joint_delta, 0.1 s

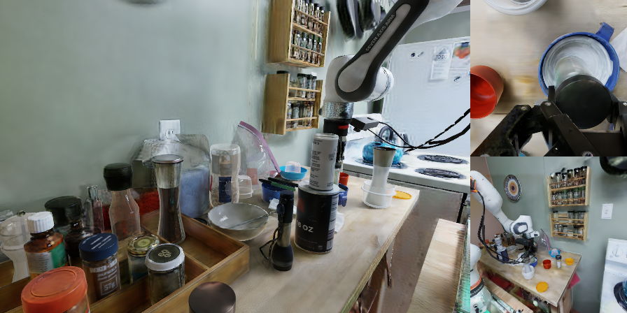R joints 18 -3 -26 -151 -2 149 -7, 425 -58 100, 0 0 -100, 0 100 0, 50. Camera 110 721 313, 68 -70 -22, -72 -70 2

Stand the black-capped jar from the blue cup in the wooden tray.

R494441503504462441529478
